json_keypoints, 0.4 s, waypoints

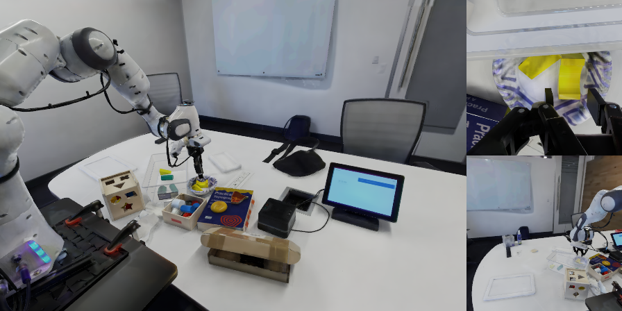R 658 8 82, 4 -8 -100, 81 59 -2, 40. Camera -60 -638 660, 75 48 -45, 52 -85 -4
{"arm": {"points": [653.3, 17.8, 201.2, 634.0, -10.1, 82.3, 682.5, 25.6, 81.3]}}

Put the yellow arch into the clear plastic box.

{"arm": {"points": [645.3, 9.8, 143.1, 640.4, -11.4, 21.4, 687.0, 25.0, 27.7]}}
